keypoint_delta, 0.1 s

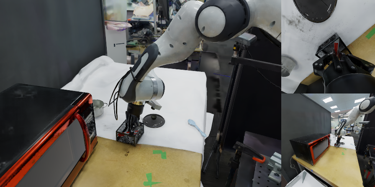R -47 641 809, -17 98 -8, 44 1 -90, 16. Camera 676, 0 47 88, 100 0 0

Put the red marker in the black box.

R480507496547504503532503531
